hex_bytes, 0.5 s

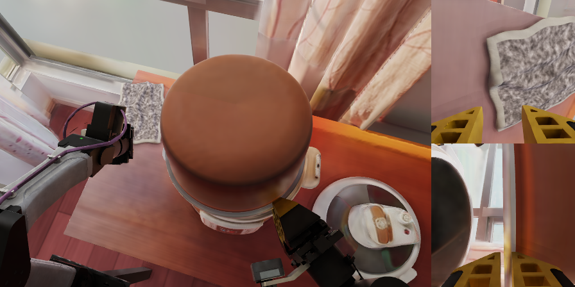R 99 488 77, -58 10 81, -4 -100 9, 4. L -240 780 301, 1 89 45, 5 -45 89, 27. Camera 833, 0 94 35, 100 0 0

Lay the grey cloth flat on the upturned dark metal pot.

800800800800800800FFF7F378693A80B8017FBB79
